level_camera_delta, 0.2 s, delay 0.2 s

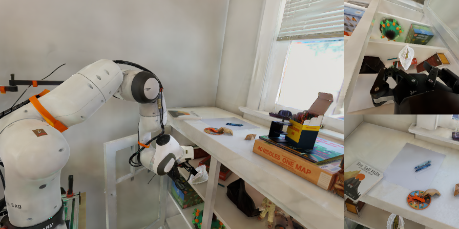R 144 576 925, 46 74 49, -63 -11 77, 88. Camera 691, 2 26 97, 100 -7 0

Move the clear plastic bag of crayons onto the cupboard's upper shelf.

done
